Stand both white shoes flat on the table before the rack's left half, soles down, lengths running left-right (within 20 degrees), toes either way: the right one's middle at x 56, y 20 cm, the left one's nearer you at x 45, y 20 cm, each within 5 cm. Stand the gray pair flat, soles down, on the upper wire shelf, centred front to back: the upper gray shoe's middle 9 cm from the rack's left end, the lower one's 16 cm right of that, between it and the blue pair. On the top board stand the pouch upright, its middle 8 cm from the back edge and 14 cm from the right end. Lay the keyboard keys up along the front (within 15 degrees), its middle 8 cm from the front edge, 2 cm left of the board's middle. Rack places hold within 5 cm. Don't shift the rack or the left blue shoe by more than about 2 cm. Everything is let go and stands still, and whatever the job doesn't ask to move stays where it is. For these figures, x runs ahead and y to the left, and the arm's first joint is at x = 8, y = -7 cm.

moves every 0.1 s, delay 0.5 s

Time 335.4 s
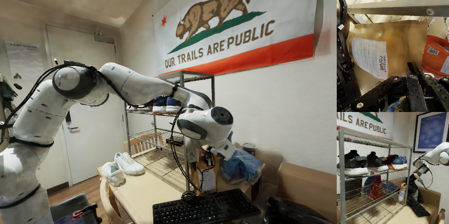C507 R539582414498573568498432573003e430488373

hold
hold
hold
R504488498
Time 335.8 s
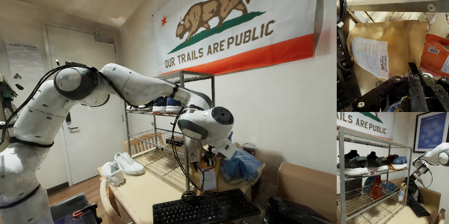C507 R540582415498573568498432573003e430489373

R508475497
R510462497
R510451497
R508444497
R505442497501499504497
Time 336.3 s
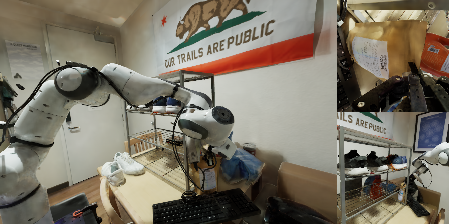C507 R541582415499574568497432573003e430489373

R500454498501499504497
R495468498501499504497
R492480499501500504497
R489486500500500504497
